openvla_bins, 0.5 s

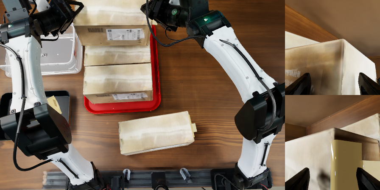R 23 -262 762, -67 -32 67, 65 20 73, 56. L -208 -261 747, 54 -50 67, 60 -33 -73, 55. Camera 920, -2 -30 -95

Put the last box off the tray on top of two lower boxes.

138 123 136 131 131 135 149 118 129 139 126 122 123 151
